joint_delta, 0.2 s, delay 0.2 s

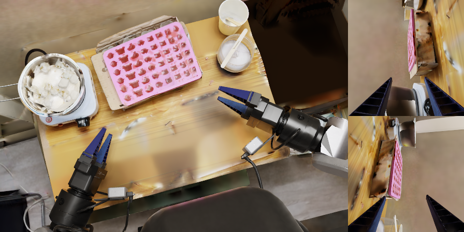R joints -12 -78 61 -110 131 40 -1, 336 -167 132, 62 78 -12, 10 7 99, 79. L joints 26 29 -12 -113 -40 -28 120, 319 133 103, 76 -64 -8, -12 -1 -99, 63. Camera 179 -3 946, 17 -4 -99, -26 -96 0

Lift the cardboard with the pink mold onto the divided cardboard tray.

R500500500500500500500501 L535516507456501508494503
